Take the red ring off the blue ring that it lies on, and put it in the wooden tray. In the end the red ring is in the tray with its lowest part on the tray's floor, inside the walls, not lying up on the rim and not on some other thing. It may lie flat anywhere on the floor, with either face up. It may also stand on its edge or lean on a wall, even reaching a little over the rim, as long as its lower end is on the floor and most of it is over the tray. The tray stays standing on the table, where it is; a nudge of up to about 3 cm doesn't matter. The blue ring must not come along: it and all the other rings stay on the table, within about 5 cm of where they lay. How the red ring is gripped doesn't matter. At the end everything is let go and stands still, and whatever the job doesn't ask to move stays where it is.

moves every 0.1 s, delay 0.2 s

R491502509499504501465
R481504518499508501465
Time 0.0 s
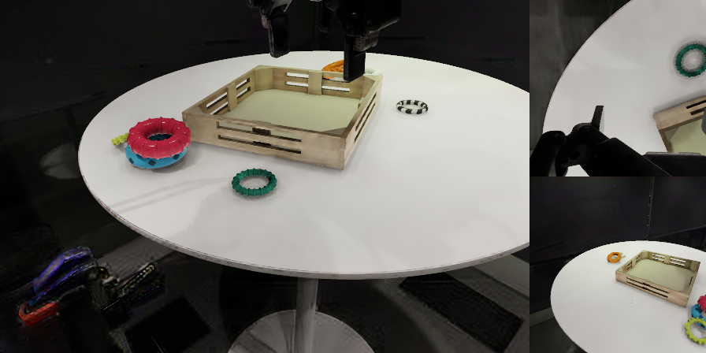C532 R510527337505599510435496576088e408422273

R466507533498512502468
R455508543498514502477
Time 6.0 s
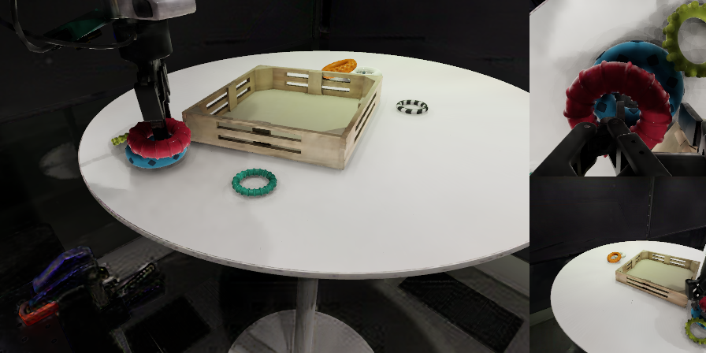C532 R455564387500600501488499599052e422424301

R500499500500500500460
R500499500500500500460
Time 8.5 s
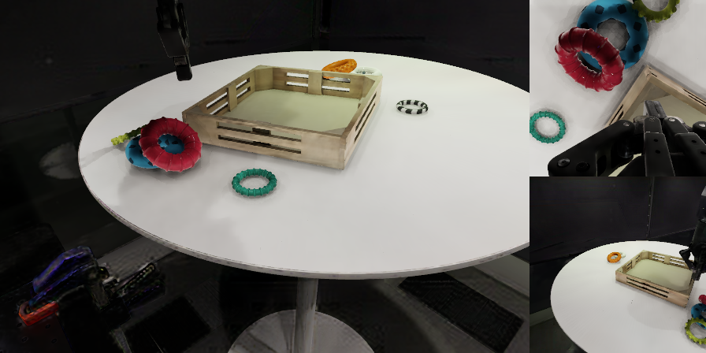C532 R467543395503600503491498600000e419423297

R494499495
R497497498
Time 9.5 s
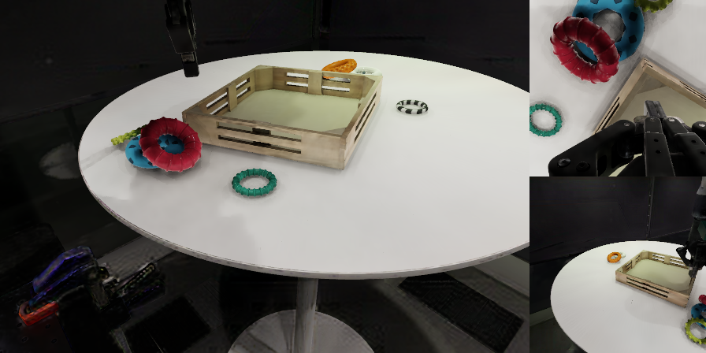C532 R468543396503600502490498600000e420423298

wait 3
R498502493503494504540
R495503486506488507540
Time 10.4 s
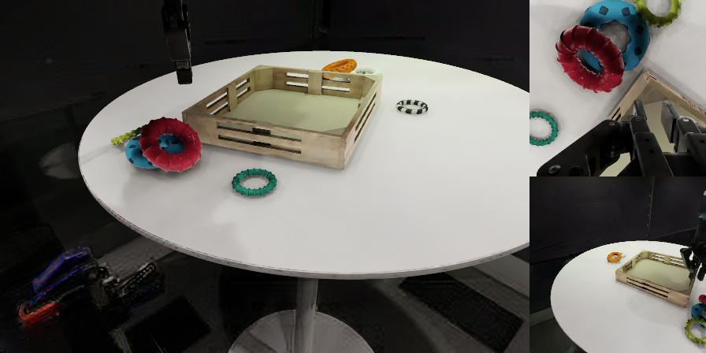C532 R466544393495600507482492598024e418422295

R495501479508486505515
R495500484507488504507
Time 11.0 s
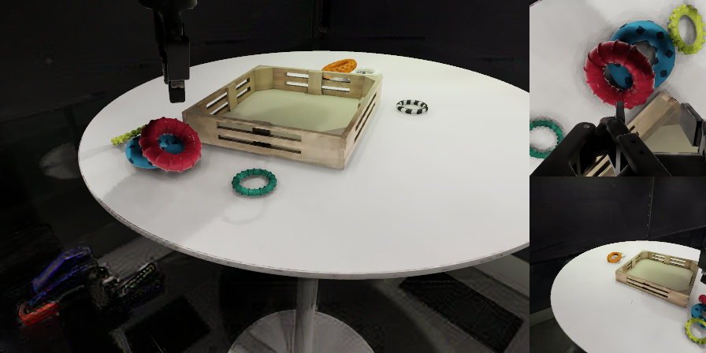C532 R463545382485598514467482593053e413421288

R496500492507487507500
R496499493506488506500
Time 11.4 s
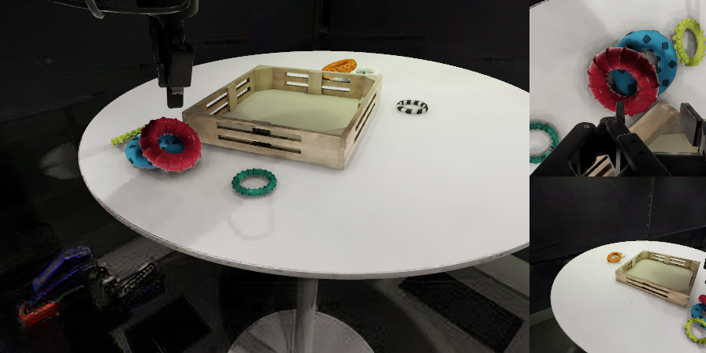C532 R462546380479596517460476588053e413421287

R497497500503496502500
R497497501502497502500
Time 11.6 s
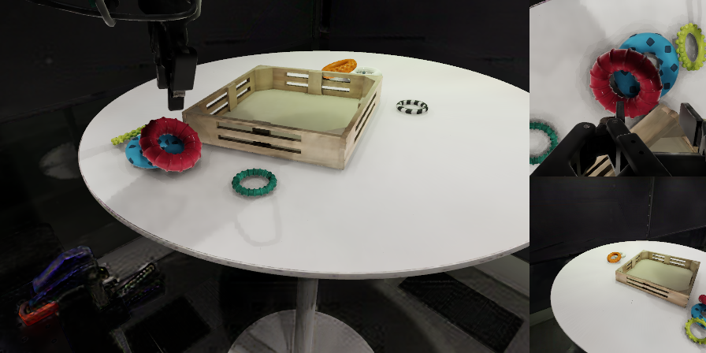C532 R462546379477596518458474587053e413421287

R498497501502497502500
R499498501
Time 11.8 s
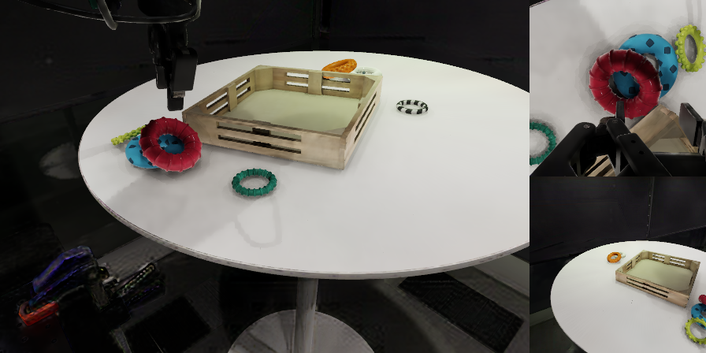C532 R462546379477596518457473586053e413421287

R500498501
hold
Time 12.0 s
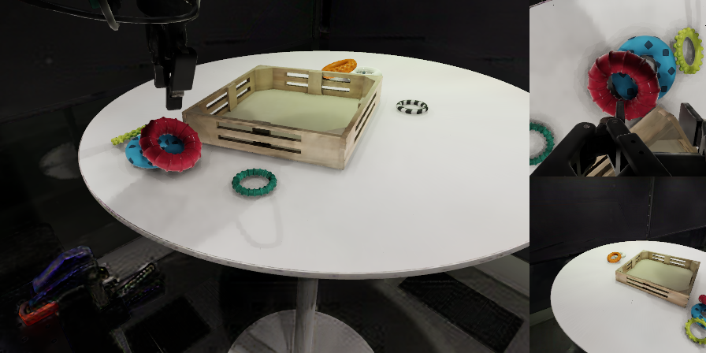C532 R461546379476595519456472585053e413421286

hold
hold
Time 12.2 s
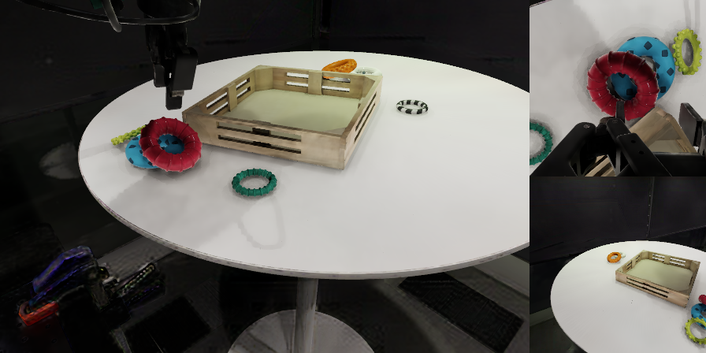C532 R461545379475595519455471585053e413421286

hold
R499507503
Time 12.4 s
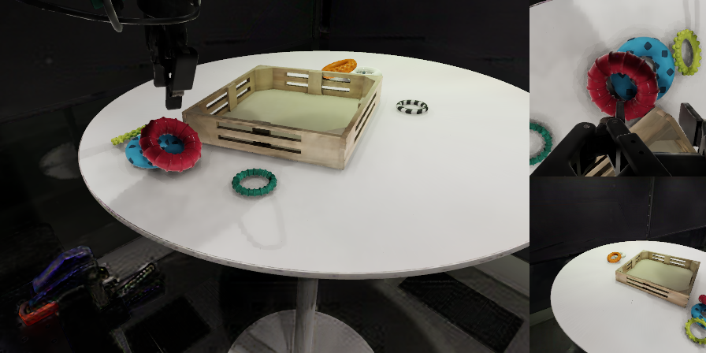C532 R461545379475595519455471584053e413421286

R497514504
R495524506
R494532507
R496536507
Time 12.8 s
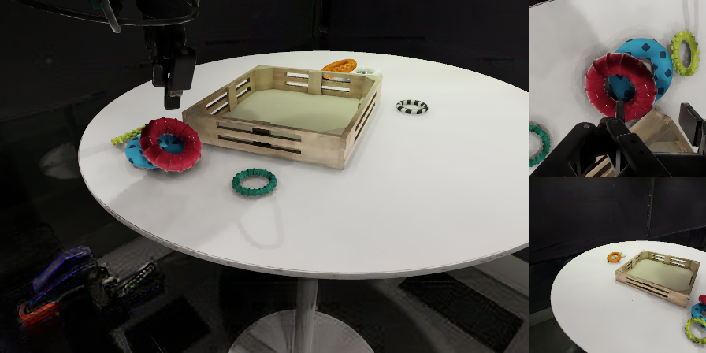C532 R460546379474595520455470584053e414421286

R498531506
R499527506
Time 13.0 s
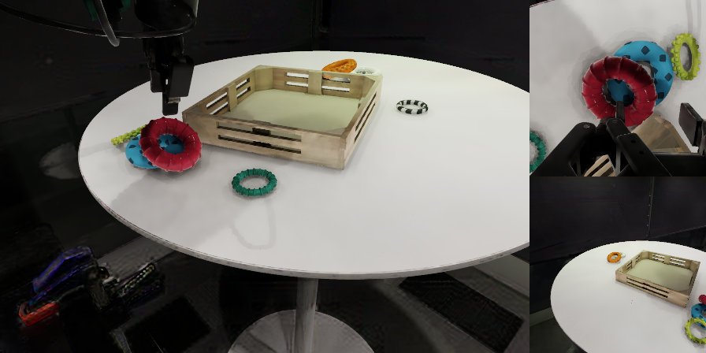C532 R459549380474594520455470584053e415421288

R499523506
R499521506
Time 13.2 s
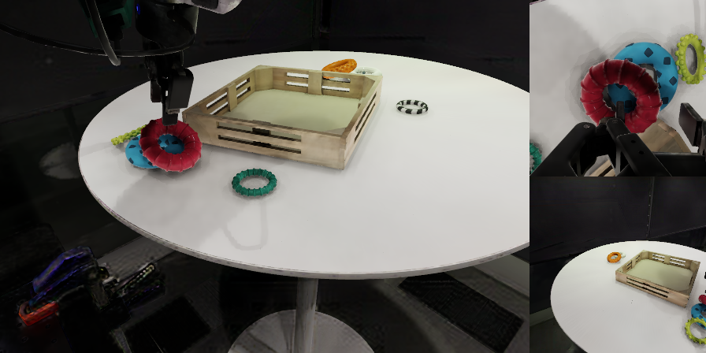C532 R458552380473594519456470584053e416422290

R498520505
R498519505
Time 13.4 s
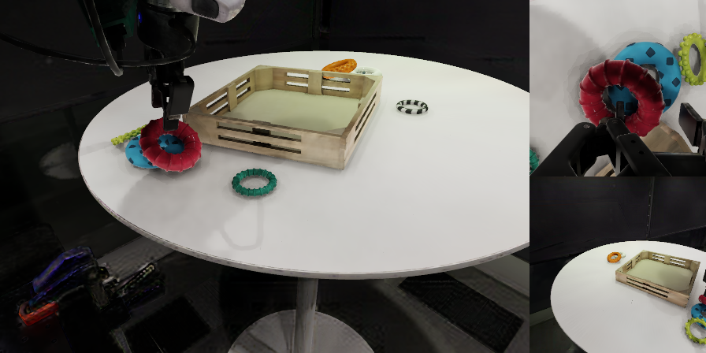C532 R458555381473594519456470585053e418422292

R499516504
R499516504
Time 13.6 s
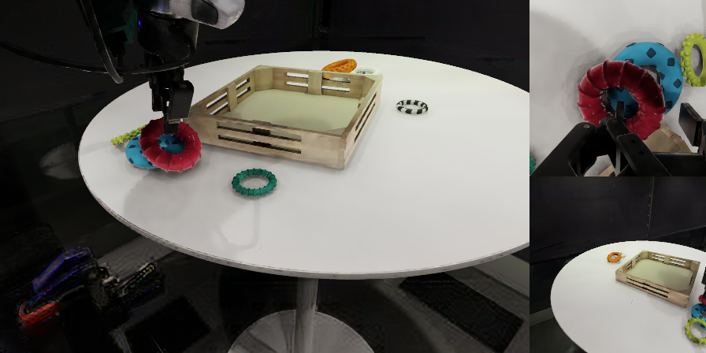C532 R458556381473594519456470585053e419422293

R499516504
R500515504
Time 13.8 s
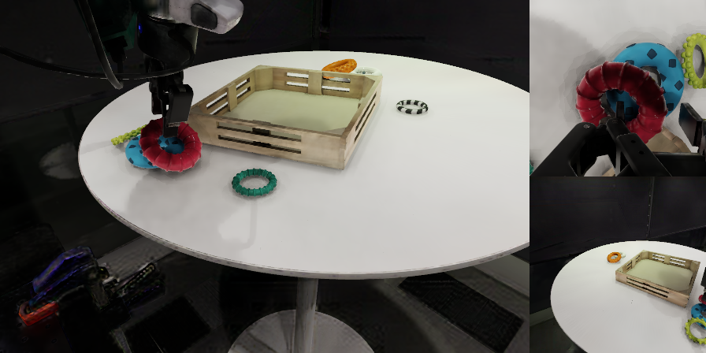C532 R457557382473594519456470585053e419422293

R500513503
R501511503
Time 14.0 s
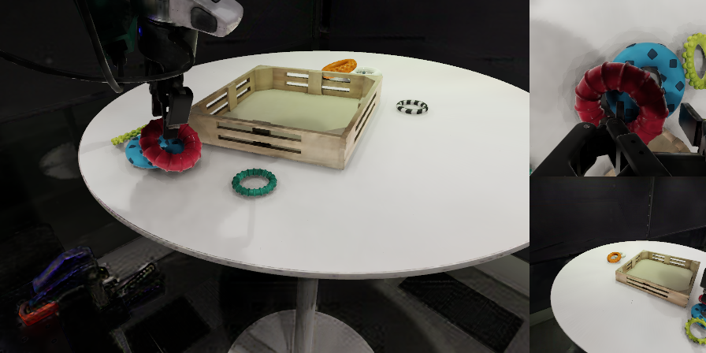C532 R457559382473594519456470585053e420422294

R501509503
R501508503
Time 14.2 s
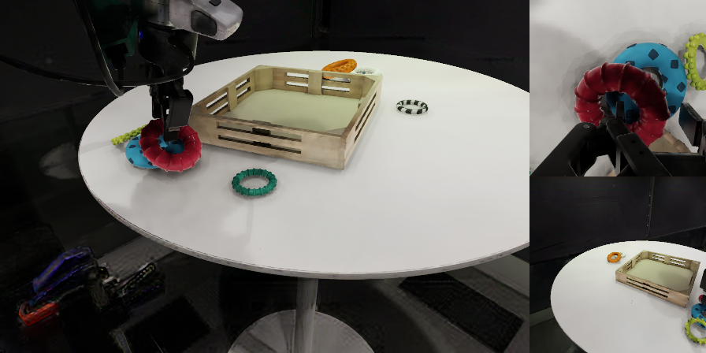C532 R457559382473594519456470585053e420422295

R501508503
R500508502
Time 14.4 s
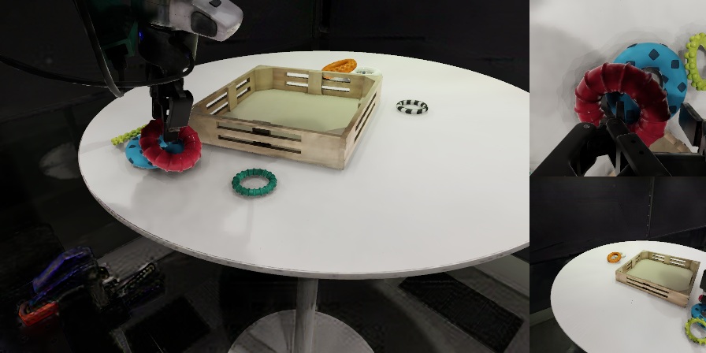C532 R457560382473594519456470585053e421422295

R500506500
R501503499
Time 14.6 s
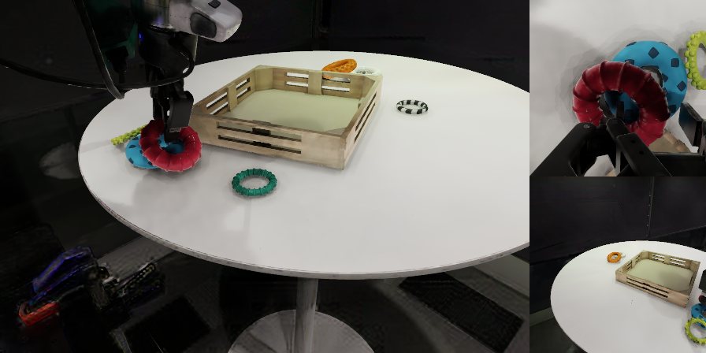C532 R457560383474595519455470584053e421423295

R502501499
R502499499
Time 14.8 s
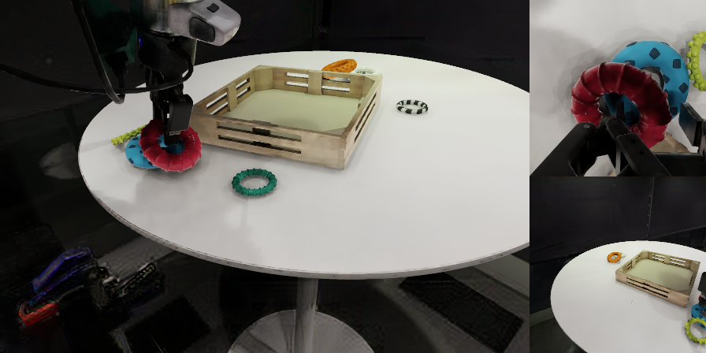C532 R457562383475595519455471584053e421423297

R501498499
R501498500
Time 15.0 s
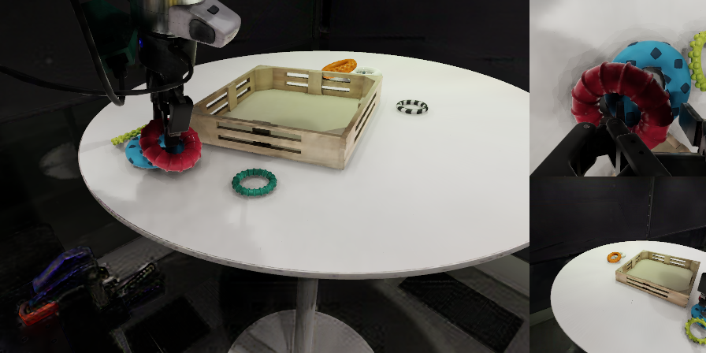C532 R457562383475595519455471585053e422423297

R500498500
hold
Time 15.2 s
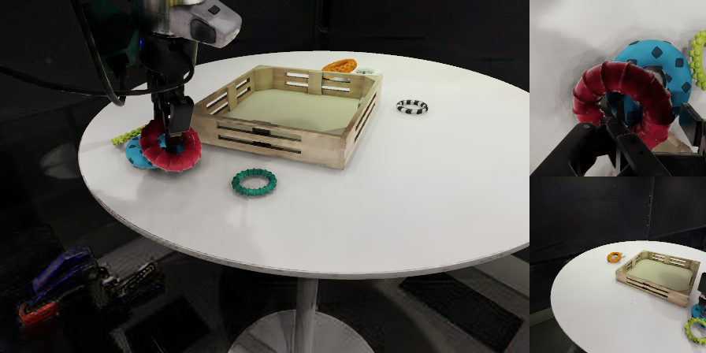C532 R457562383475595519455471585053e422423297

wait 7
R500499500500500500460
R500499499500500500460
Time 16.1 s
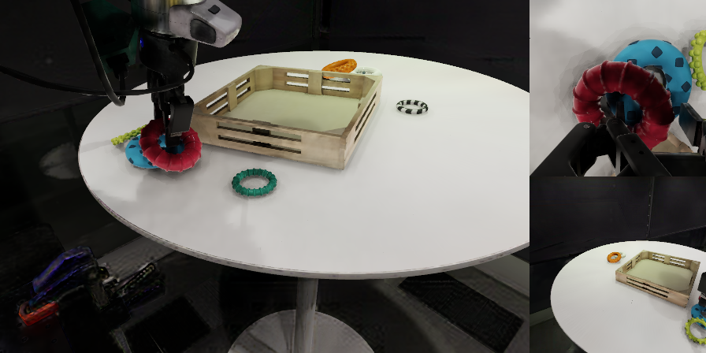C532 R457562383475595519455471585053e422423297

R500500499499500500460
R499500499499500500460
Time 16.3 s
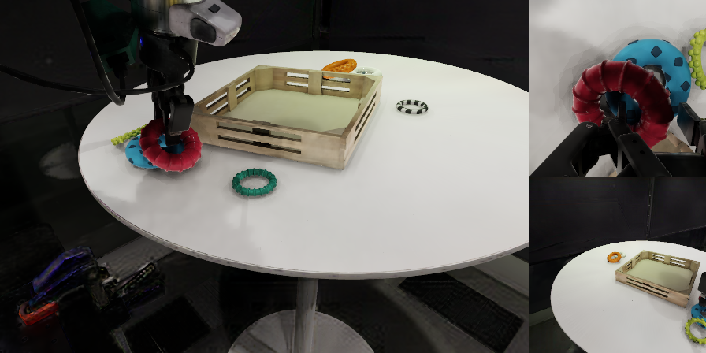C532 R457562383475595519455471585050e422423297

R499500499499500500469
R499500499499500500471
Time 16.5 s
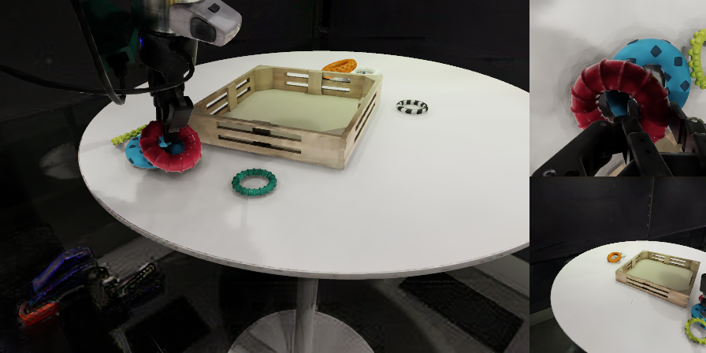C532 R457562383475595520455471585030e421423297

R500500499499500500471
R500500499499500500471
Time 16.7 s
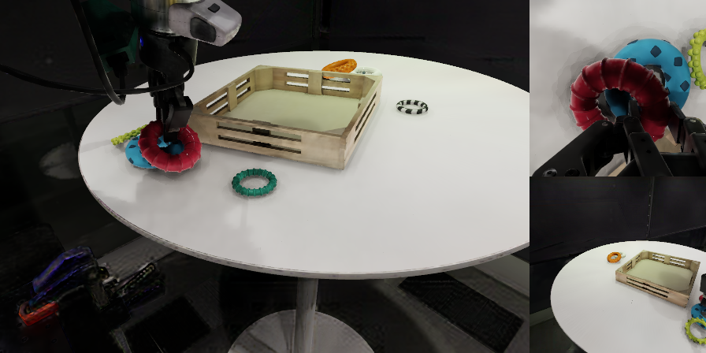C532 R457562383475595519455471585029e421423297

hold
hold
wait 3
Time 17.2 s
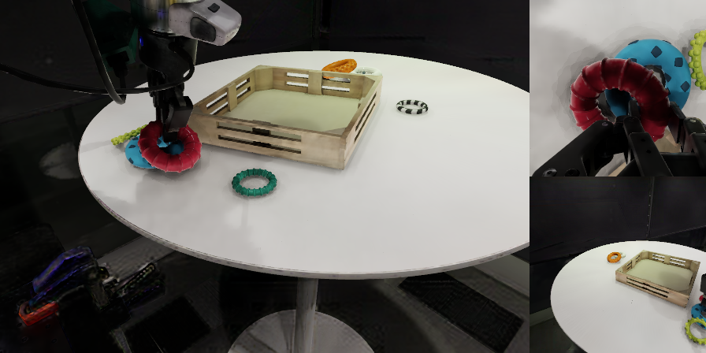C532 R457562383475595519455471584029e421423297

hold
hold
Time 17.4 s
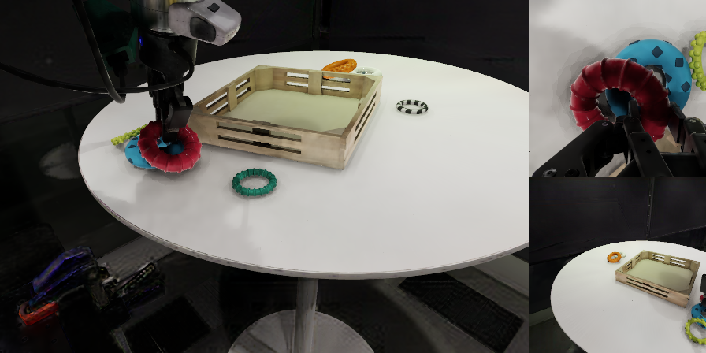C532 R457562382475595519455471585029e421423296

hold
R500493501
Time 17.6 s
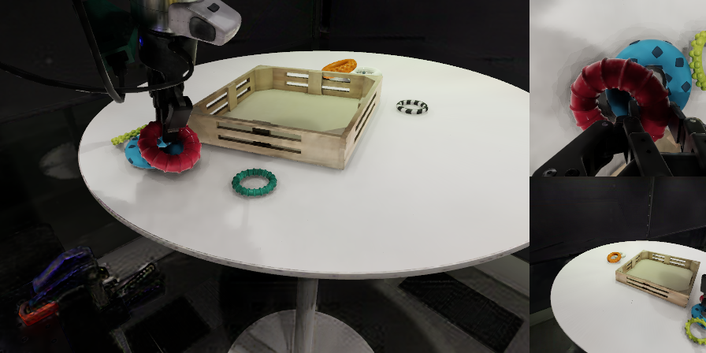C532 R457562382475595519455472585029e421423296

R500486501
R503471502497500496490
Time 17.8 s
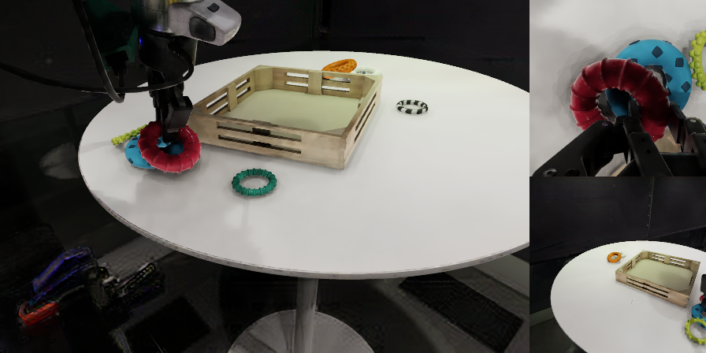C532 R457562382475595519455472585029e421423296

R505458504494500491490
R517450516492501488490
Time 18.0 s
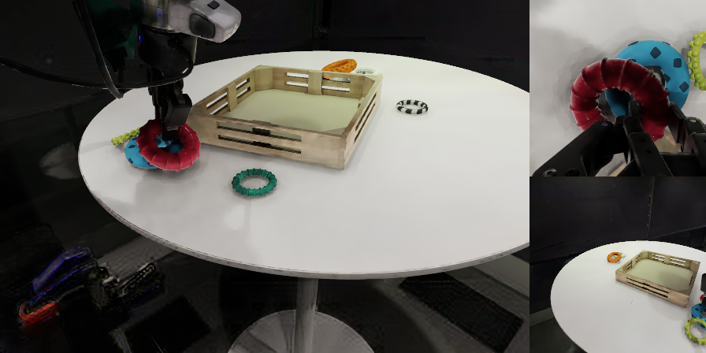C532 R457560382475595518455472585029e421423295

R527446527491501486490
R534461534492501488490
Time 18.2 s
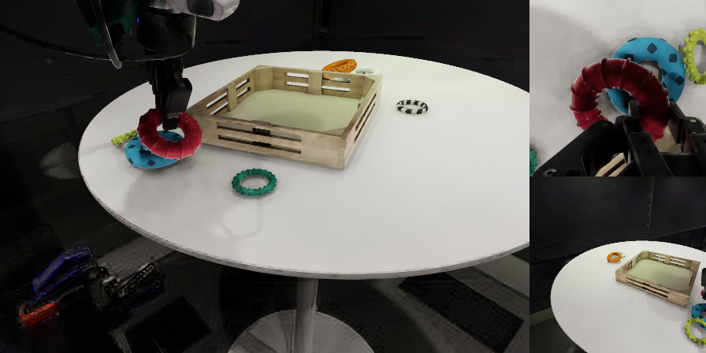C532 R459555383479597514454478586029e418422293

R538478538492501490490
R538495539493500493490
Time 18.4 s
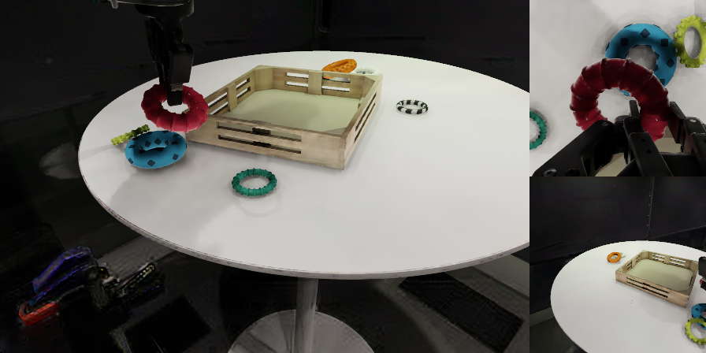C532 R461548385485598510453484587029e416422291

R528506534494500496490
R528511537494499497490
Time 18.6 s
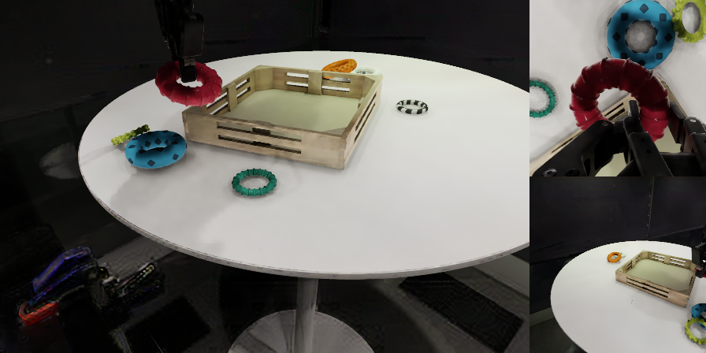C532 R468540389495600505453493588029e417422293

R529511540494499496490
R532509544493499495490
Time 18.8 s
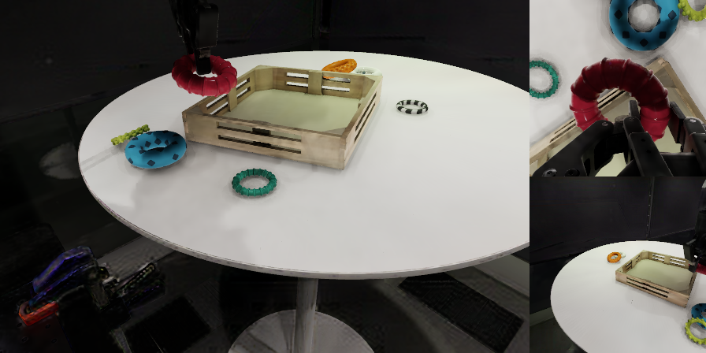C532 R473540393498600502453497588029e421423297

R525509538495499497490
R525510540495499497490
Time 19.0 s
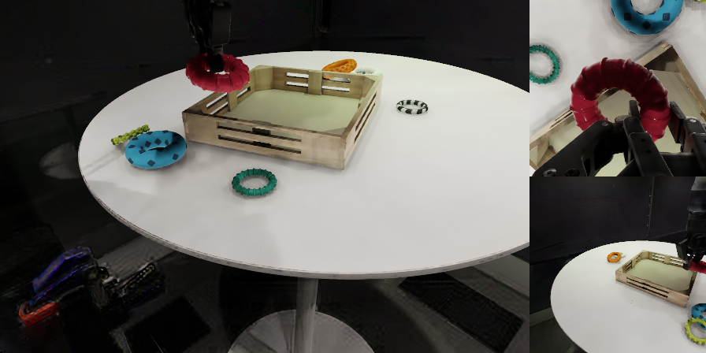C532 R477540395501600499453501588029e424424300

R526511542494499496490
R529511545493499494490
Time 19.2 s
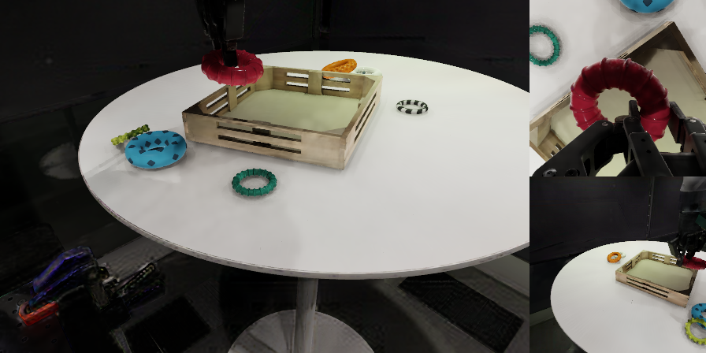C532 R483540400505600496453506588029e429426305

R521512540495498496490
R521521540494498496490
